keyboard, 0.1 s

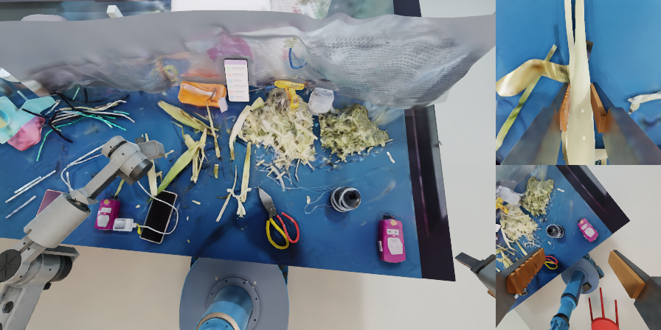R 343 460 -67, 2 95 32, 66 23 -71, 68. L -420 782 267, -21 95 24, 95 15 26, 18. Camera 800, -8 96 28, 100 9 0

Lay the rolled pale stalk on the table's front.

L> x18
